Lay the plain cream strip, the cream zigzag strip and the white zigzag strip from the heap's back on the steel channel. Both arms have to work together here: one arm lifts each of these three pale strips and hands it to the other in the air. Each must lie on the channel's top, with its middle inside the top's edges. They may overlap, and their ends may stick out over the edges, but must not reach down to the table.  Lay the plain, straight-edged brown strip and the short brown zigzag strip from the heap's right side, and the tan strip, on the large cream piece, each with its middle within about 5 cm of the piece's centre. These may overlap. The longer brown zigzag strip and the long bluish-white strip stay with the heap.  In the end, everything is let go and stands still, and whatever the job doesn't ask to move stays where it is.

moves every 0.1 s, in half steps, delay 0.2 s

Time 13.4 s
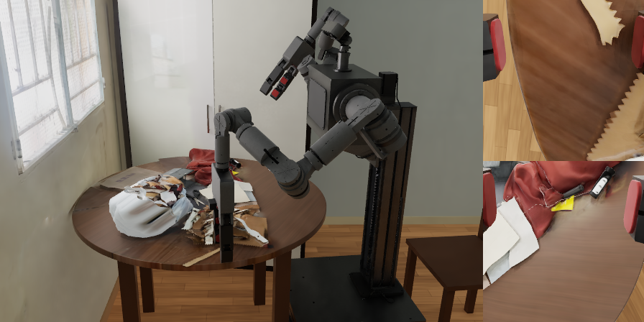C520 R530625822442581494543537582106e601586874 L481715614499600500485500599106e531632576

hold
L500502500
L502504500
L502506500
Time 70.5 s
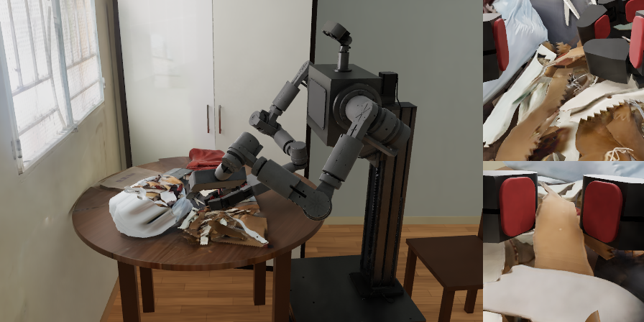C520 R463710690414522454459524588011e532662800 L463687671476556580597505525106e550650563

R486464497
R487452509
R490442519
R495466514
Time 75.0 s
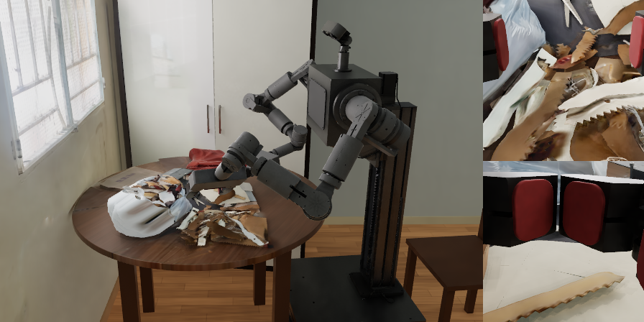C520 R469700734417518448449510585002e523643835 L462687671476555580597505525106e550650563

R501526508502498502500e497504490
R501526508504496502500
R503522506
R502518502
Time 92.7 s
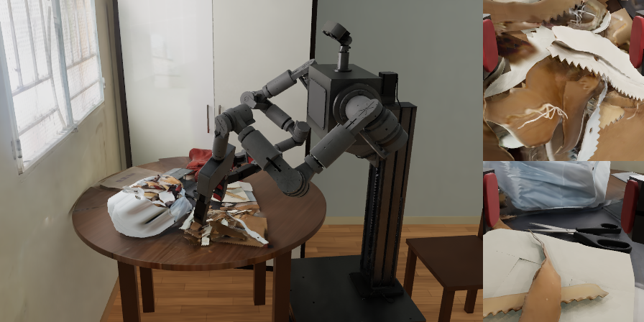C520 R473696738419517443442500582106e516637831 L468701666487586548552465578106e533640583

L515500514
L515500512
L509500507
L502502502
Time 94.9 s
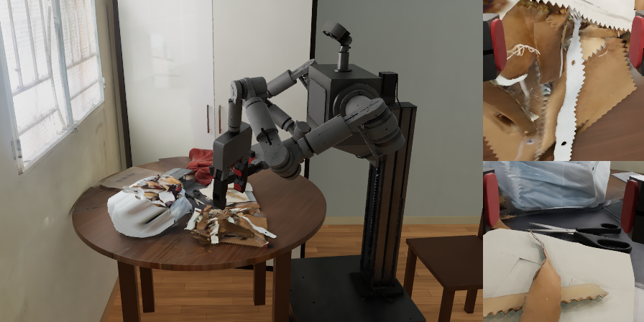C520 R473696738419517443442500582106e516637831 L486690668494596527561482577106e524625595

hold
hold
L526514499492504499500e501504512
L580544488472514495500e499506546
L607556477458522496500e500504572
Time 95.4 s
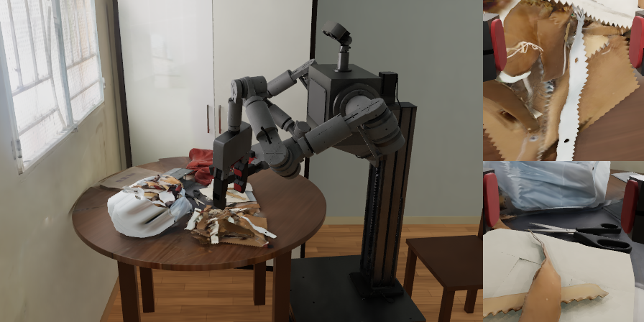C520 R473696738419517443442500582106e516637831 L487691667494597525561484577106e524625597

L579538476466518498500e502502561
L531512489486508501500e501500528
L506502499
hold
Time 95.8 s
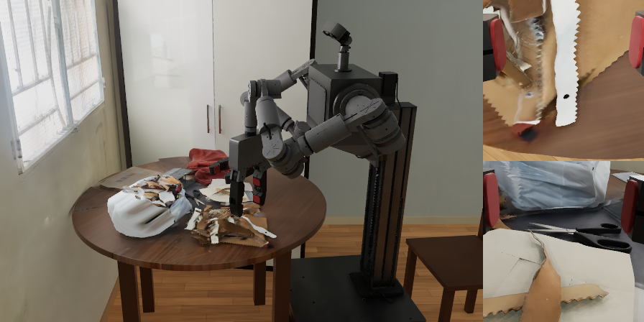C520 R473696738419517443442500582106e516637831 L503699664498600503570500571106e524625608

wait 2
L500502500
L500504500
L500504500
L500504500
L500506500
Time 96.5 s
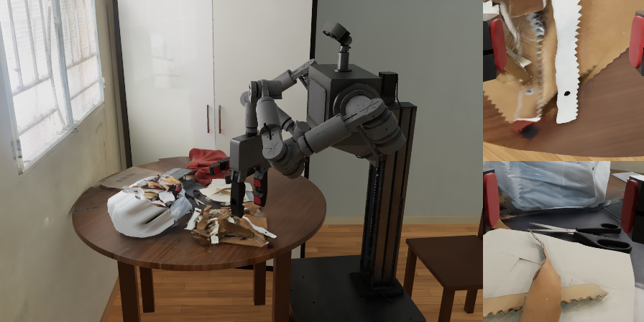C520 R473696738419517443442500582106e516637831 L504700663498600502570500571106e524626608

L500506500
L500504500
L500504500
hold
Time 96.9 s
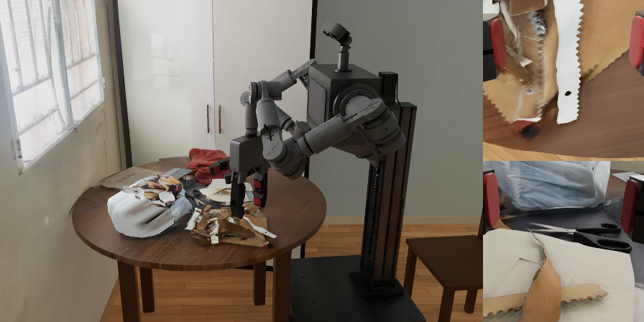C520 R473696738419517443442500582106e516637831 L504701663498600501570500571106e524627608

L500504500
L500504500
L500504500
L498506500
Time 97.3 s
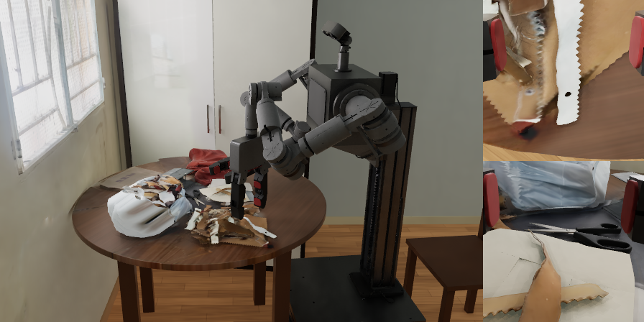C520 R473696738419517443442500582106e516637831 L504701663498600501570500572106e524627608

L498506500
L500504500
L500504500
L500506500
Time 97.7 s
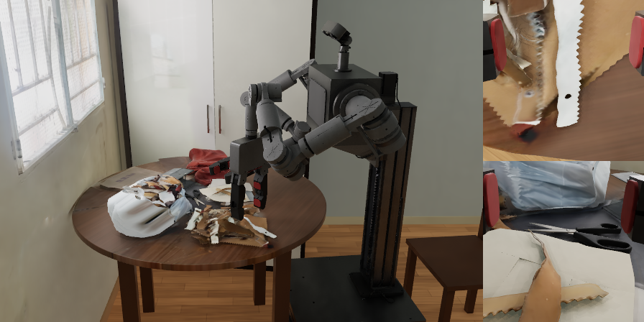C520 R473696738419517443442500582106e516637831 L504702663498600502570500572106e525628607

hold
L500504500
L500504500
L500504500
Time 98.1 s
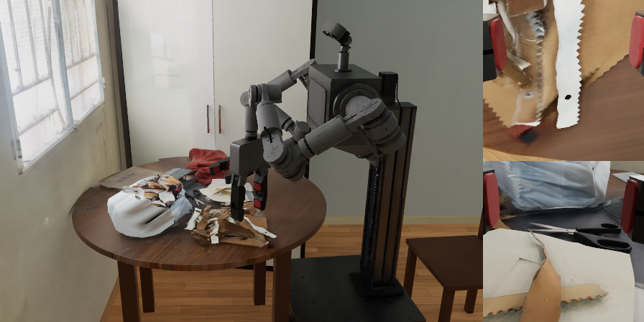C520 R473696738419517443442500582106e516637831 L504703663498600501570500572106e525628607

L500504500
L500506500e503510508
L500506500e505510509
hold
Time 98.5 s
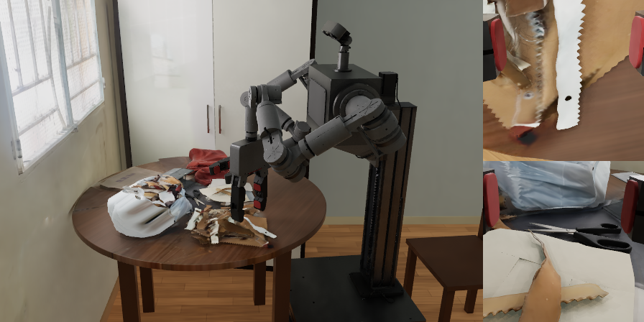C520 R473696738419517443442500582106e516637831 L504704663498600501570500572106e525629607

L500502500
L500504500
L500506500
L500506500
L500504500
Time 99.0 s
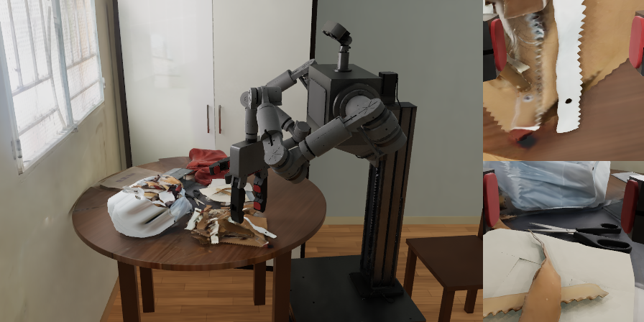C520 R473696738419517443442500582106e516637831 L504706663498600502570500572106e526630607

L500500500
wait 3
L496500500
L492498499
L488498497
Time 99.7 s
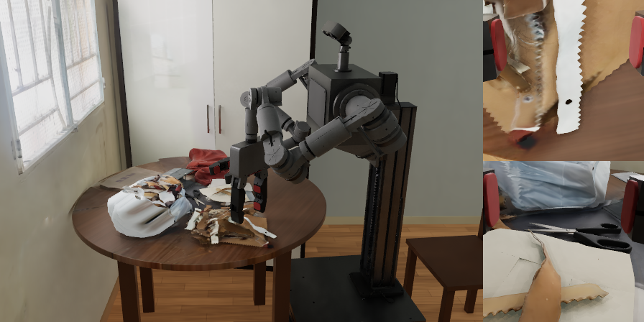C520 R473696738419517443442500582106e516637831 L504706663498600501570501572106e526630607

L484498496
L482500498
L482500498
L490500501
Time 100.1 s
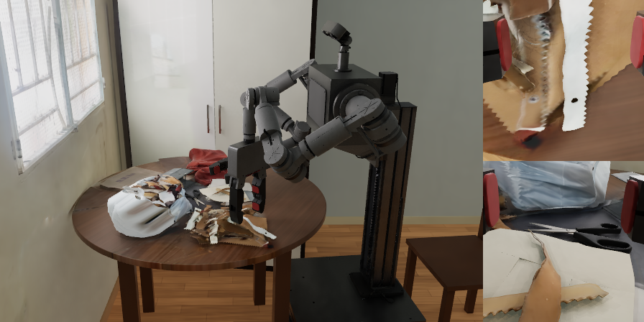C520 R473696738419517443442500582106e516637831 L502706662499600501570501572106e525630607

L496500502
L502486504
L507474507
L512452505
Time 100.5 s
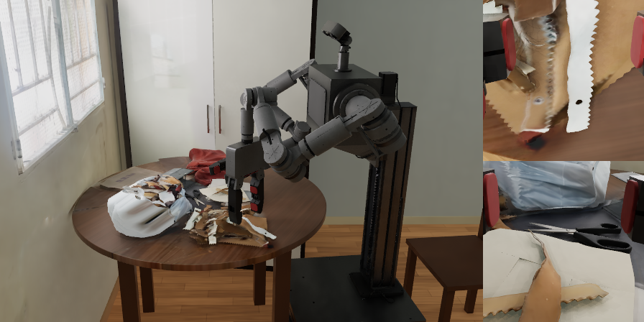C520 R473696738419517443442500582106e516637831 L501706661499600500569501572106e525628607

L514436503
L508460503
L502490502
hold
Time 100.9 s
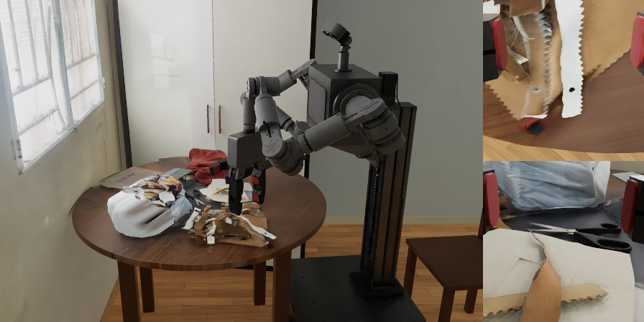C520 R473696738419517443442500582106e516637831 L502696663498600502570500571106e524624609

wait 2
L529522515498498498500e506518517
L591562550493498493500e525552553
L638580579493498493500e542570579
L617558569e538556562
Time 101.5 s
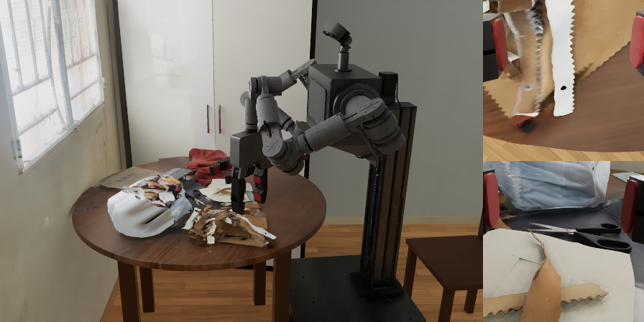C520 R473696738419517443442500582106e516637831 L507699665499600500569501572106e525626612

L553522532e519526526
L510504505
hold
hold
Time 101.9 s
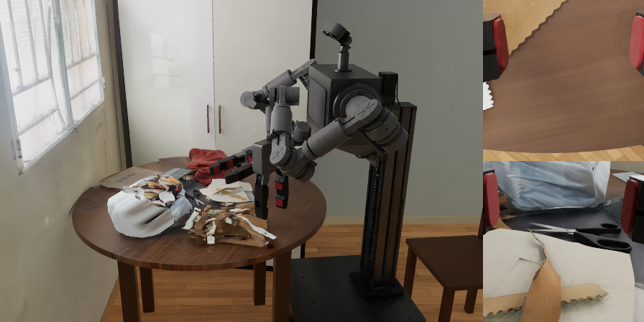C520 R473696738419517443442500582106e516637831 L526709676502600498569500572106e531635623

hold
L500502500
L500504500
L500504500
L500506500e493492489
L500506500e495494491
L498504500e497496494
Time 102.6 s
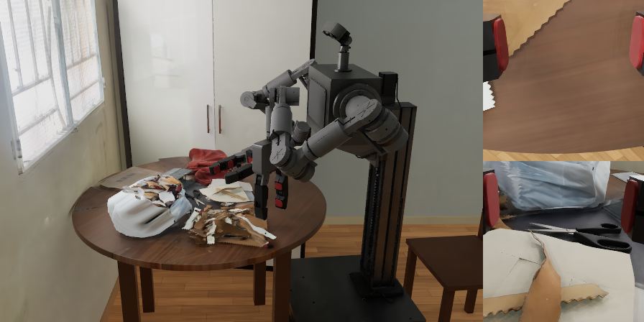C520 R473696738419517443442500582106e516637831 L526709676501600498569501572106e531636623

L498504500e497498494
L500506500
L502504500
L500504500e496498496
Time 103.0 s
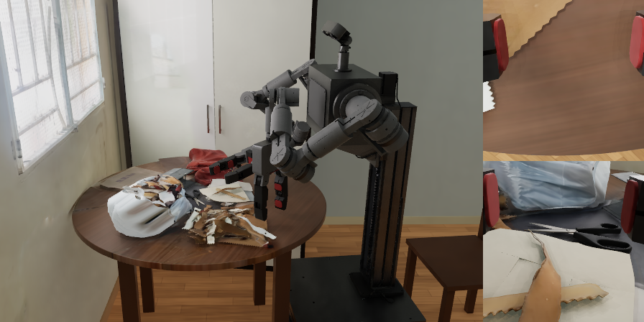C520 R473696738419517443442500582106e516637831 L525710676501600498569501573106e531636623

L500504500e497498494
L500504500
L500506500e498500496
L500506500
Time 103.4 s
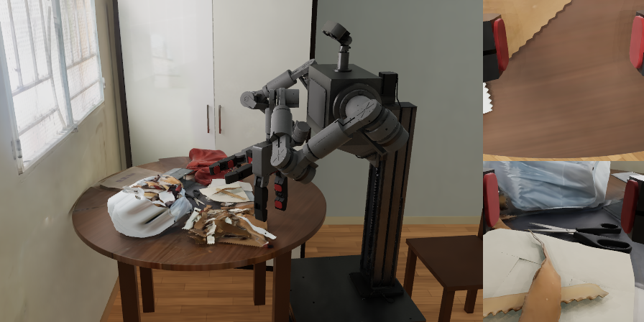C520 R473696738419517443442500582106e516637831 L525711676501600498568500573106e531637623

L500506500e499500494
L500504500e498498496
L500504500e499498494
hold
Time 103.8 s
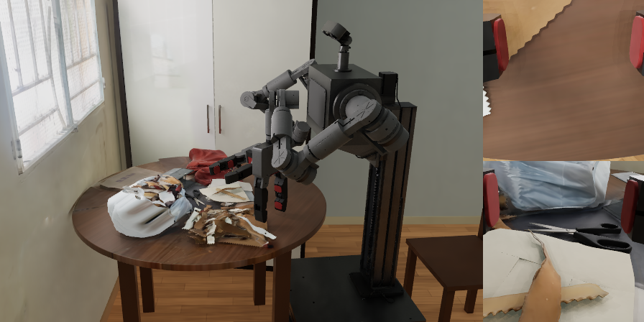C520 R473696738419517443442500582106e516637831 L525712677501600499568500573106e532638623

L500504500
L500506498
L500506498e499500494
L500504500
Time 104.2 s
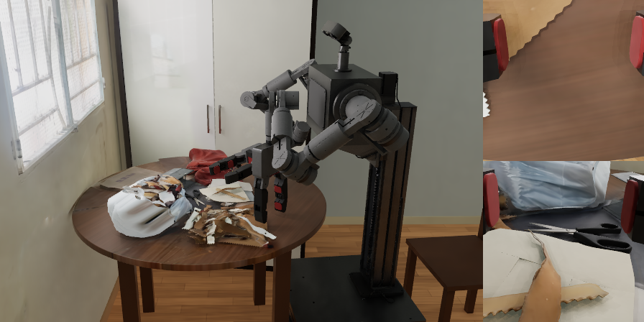C520 R473696738419517443442500582106e516637831 L525713677501600499568500573106e533639623

L500504500
L500506500
L500504500
L500504500e496496496
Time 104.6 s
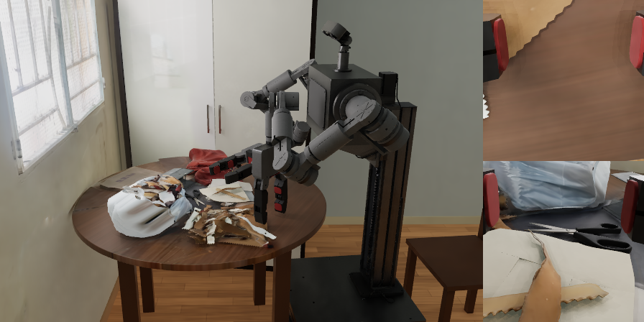C520 R473696738419517443442500582106e516637831 L525714677501600499568500573106e533640623

L500504500e497498494
L500504500e496498496
L500506500
L500506500
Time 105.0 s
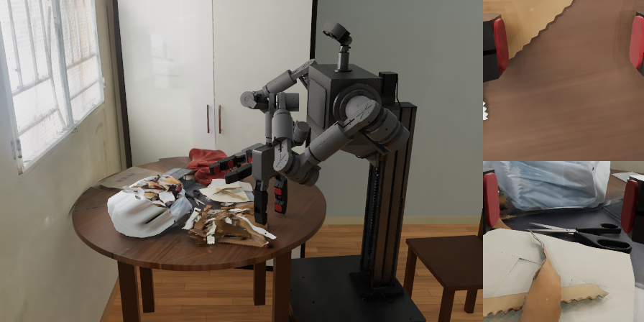C520 R473696738419517443442500582106e516637831 L525714677501600499568500573106e534641623

Le497496494
L500502500e497496494
L500504500e496498496
L500506498
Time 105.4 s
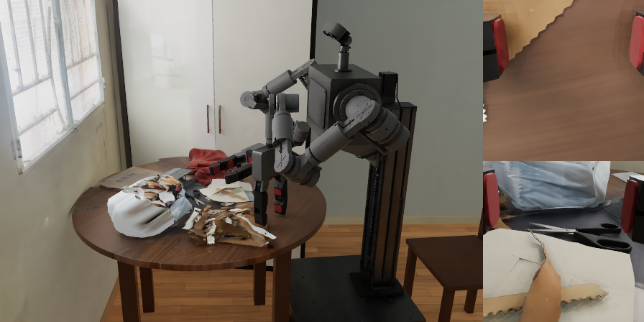C520 R473696738419517443442500582106e516637831 L525715677501600499568500573106e534642623

L500506498
L500506500
hold
L500502500e496496496
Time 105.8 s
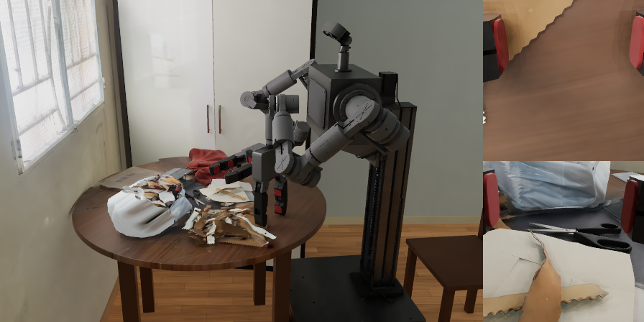C520 R473696738419517443442500582106e516637831 L525716677501600499568500573106e535643623

L500504500e496498496
L500506500
L500500500
L500500500
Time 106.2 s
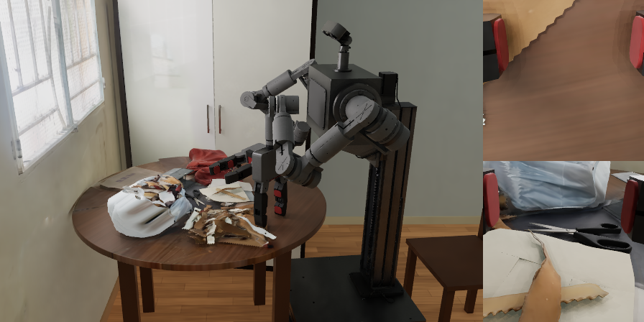C520 R473696738419517443442500582106e516637831 L525717677501600498568500573106e535643623

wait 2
L498496498
L498490498
L493492491500502500500
L488498485500506500500e483484474
L486500480500508500500e481484470
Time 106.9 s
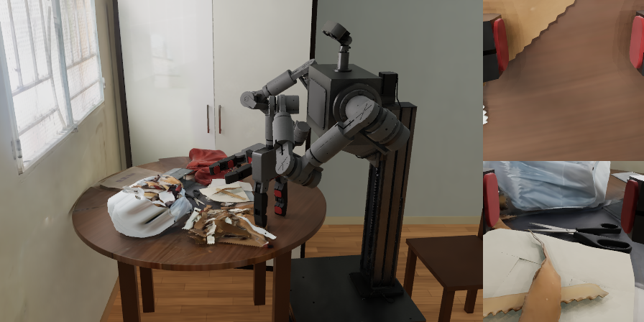C520 R473696738419517443442500582106e516637831 L525716676501600498569501572106e535643623

L486498480500508500500
L488498483500510500500
L488498483500510500500
L490498483500508500500
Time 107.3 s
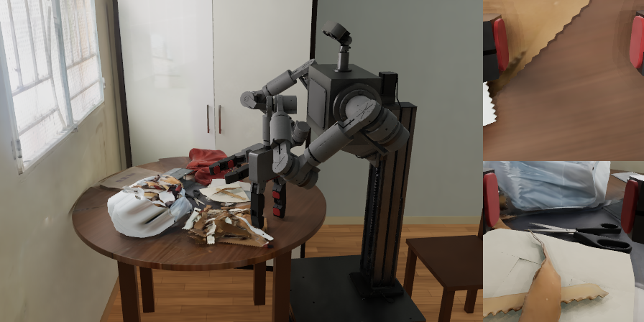C520 R473696738419517443442500582106e516637831 L523716671501600497573501568106e533641619

L492500485500506500500
L495500491
hold
L504486504
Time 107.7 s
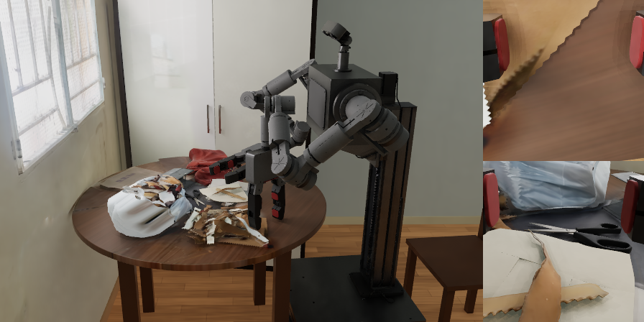C520 R473696738419517443442500582106e516637831 L521715668501600497577501564106e532640616

L507472509
L502442504
L496418496e470434501
L496450498e475450491
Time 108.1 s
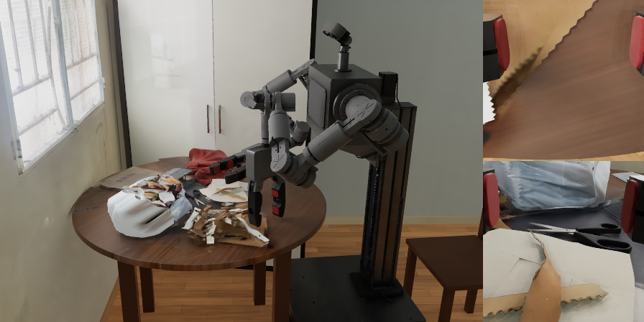C520 R473696738419517443442500582106e516637831 L521711669501600497577501564106e531638617

L498488500
hold
hold
hold
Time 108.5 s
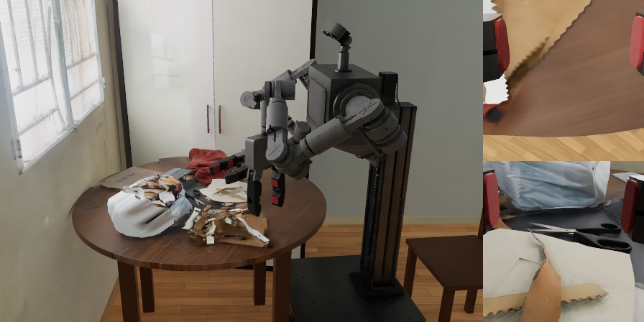C520 R473696738419517443442500582106e516637831 L520702668501600498577501564106e527630616

L489494505504496498500e497496490
L458478514517486496500e488484465
L417454525529474495500e480468438
L386428530538468498500e480458425
L382414530538472502500e485460432
L418434517526482503500e492470457
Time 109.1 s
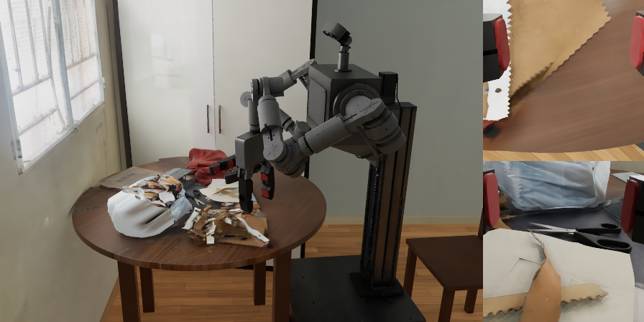C520 R473696738419517443442500582106e516637831 L508695672503599513568488573106e525626609

L467472507512492501500e498488482
L494496499
hold
hold
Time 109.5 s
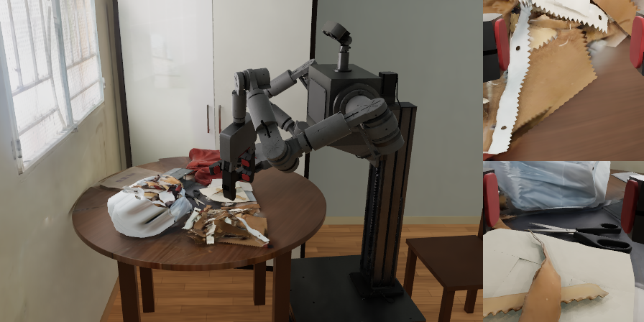C520 R473696738419517443442500582106e516637831 L494684676500596529559477577106e523621600

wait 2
L491504511504496498500e500504496
L460510532521488494500e506520479
L419518542535478494500e515538457
L388520532539468496500e520544448
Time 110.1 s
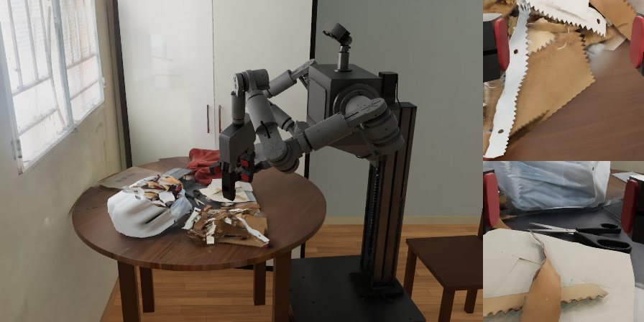C520 R473696738419517443442500582106e516636831 L492685678500594533557473578106e523623598

L384518512534468500500e521540450
L416514497522478502500e516526465
L466506496508492501500e507510487
L494502499
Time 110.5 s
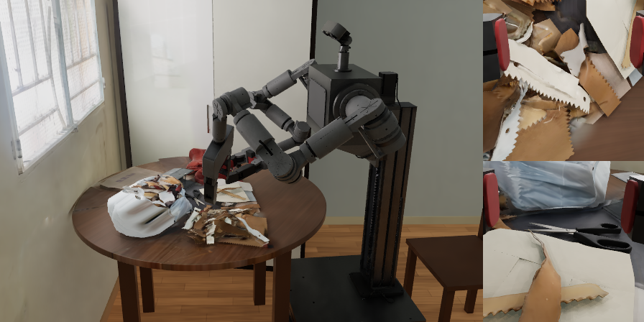C520 R473696738419517443442500582106e516636831 L471689683493583555540452578106e527630590

hold
hold
hold
R510504481496498498500e506508501
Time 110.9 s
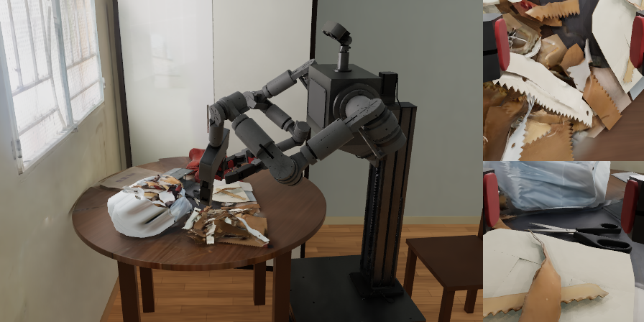C520 R473696738419517443442500582106e517637831 L468689682492582557538450578106e528631588

R535516431487490493500e520532502
R563524382479482488500e540556502
R577524359477478488500e554568504
R576522367481480490500e562570503
R563522398486484495500e556558502
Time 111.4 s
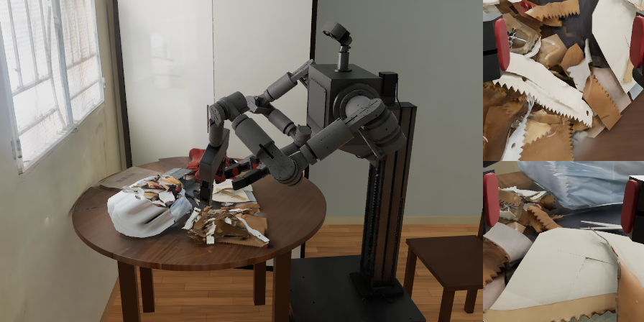C520 R483699720426515434435512575106e522644831 L468689682492582557539450578106e528631588

R539516440492490497500e536534500
R514506477e514512501
R502500496
hold
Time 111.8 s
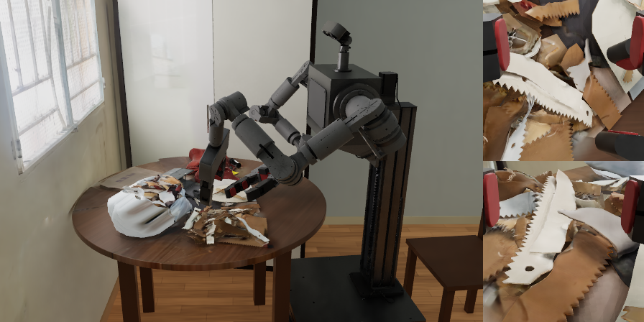C520 R494703701434512426429521567106e532655831 L468689682492582557539450578106e528631588

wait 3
L500502502
L500504502
L500506502
L500504502
L500504504
L500504504
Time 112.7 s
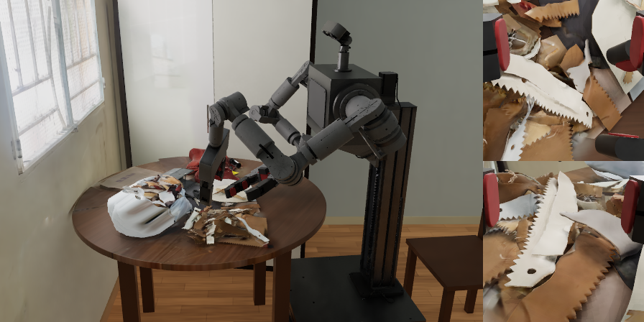C520 R494703702434512426429521567106e532655831 L468690683492582557539450578106e528632588

L500504502
L500504502
L502504502
L500504502
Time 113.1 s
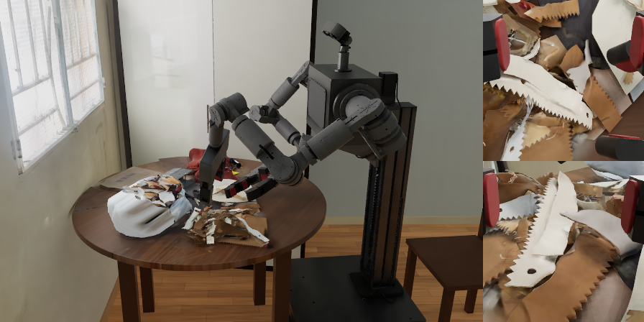C520 R494703702434512426429521567106e532655831 L468690683492582557539450578106e528632588

L500504502
L500504502
L500506502
L500506502
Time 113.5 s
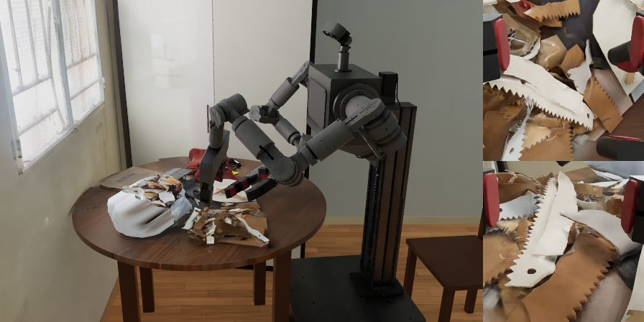C520 R494703702434512426429521567106e532655831 L468691684492582557539450578106e528633589

L500504500
L500504500
L498506502
L500504502
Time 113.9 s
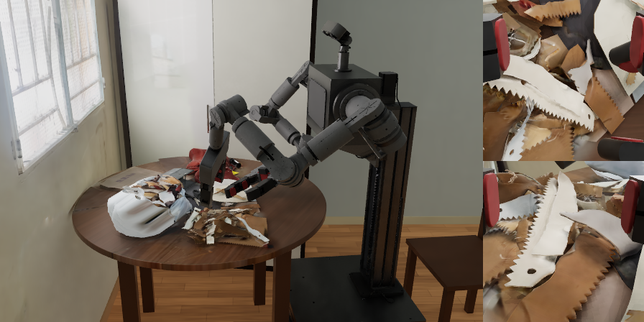C520 R494703702434512426429521567106e532655831 L468692684492582557539450578106e528633589

L500504500
L500504500
L500504500
L500506500
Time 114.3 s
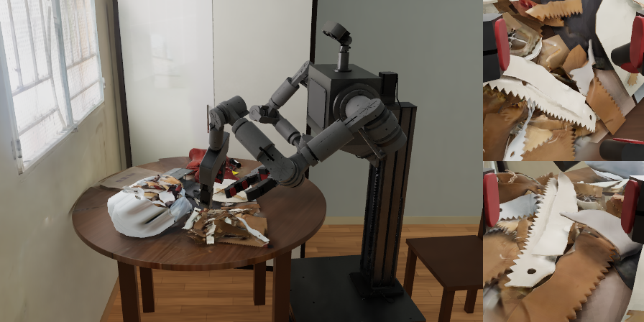C520 R494703702434512426429521567106e532655831 L468693684492582557539450578106e528634589

L500506502
L500504502
hold
L500502500
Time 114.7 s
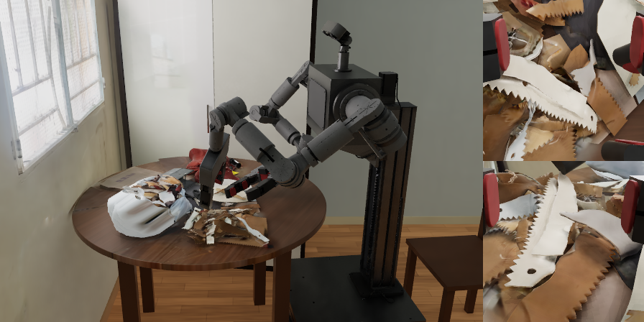C520 R494703702434512426429521567106e532655831 L468694684492582557538450578106e529634589

L500506500
L500506500
L500506500
L500506500
hold
